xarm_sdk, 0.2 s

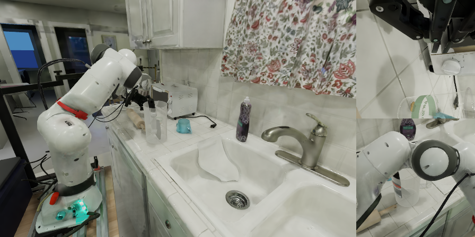R 467 461 283, 69 -52 -50, 45 -22 86, 10. Camera 123 -612 658, 41 83 -38, 89 -45 0
arm.set_servo_cartesian([467.1, 460.7, 283.0, 119.8, 4.9, 55.6])
arm.set_gripper_position(100)

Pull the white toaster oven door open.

arm.set_servo_cartesian([489.1, 454.3, 302.3, 110.9, 4.6, 68.5])
arm.set_gripper_position(118)
